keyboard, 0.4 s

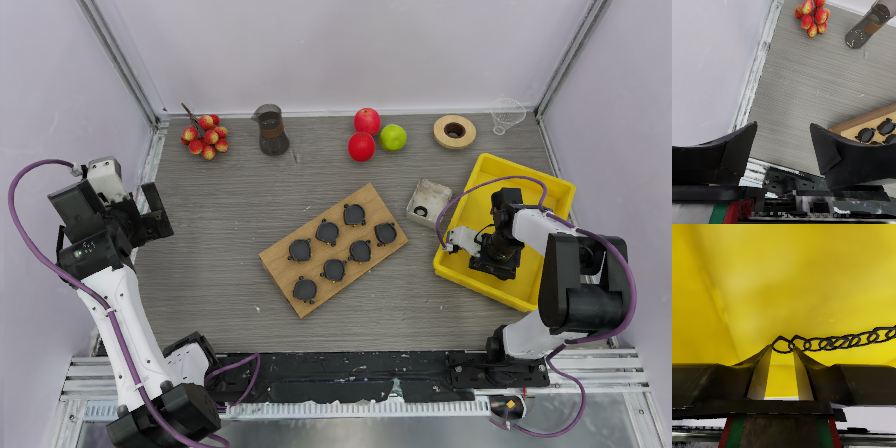R 374 932 409, 3 100 7, 27 -7 96, 36. L -395 698 404, -20 63 75, 95 -5 30, 84. Camera 951, -2 87 50, 100 2 0

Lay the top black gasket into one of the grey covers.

R> a56 r66 w11 i3 q6 j3 x6
